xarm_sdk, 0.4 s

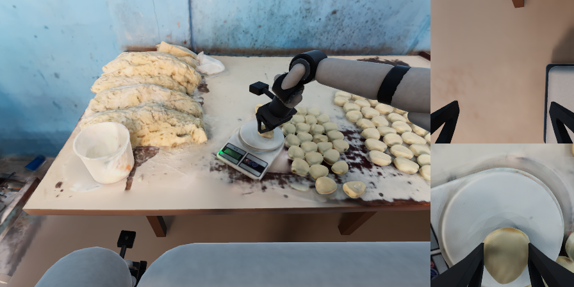R 563 -104 70, 25 18 -95, 58 -82 0, 41. L 238 339 -227, 32 22 -92, -1 -97 -24, 89. Base. Camera 62 60 515, 70 -1 -72, -1 -100 0
right.set_servo_cartesian([562.9, -104.1, 69.6, -179.9, -17.9, 35.2])
right.set_gripper_position(389)
left.set_servo_cartesian([237.9, 339.2, -227.2, -165.5, -18.1, -5.5])
left.set_gripper_position(844)
base.move(0.0, 0.0, 0.0)

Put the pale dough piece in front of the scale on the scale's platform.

right.set_servo_cartesian([564.0, -101.8, 70.8, -179.9, -18.0, 35.6])
right.set_gripper_position(377)
left.set_servo_cartesian([238.1, 339.2, -227.3, -165.4, -18.1, -5.5])
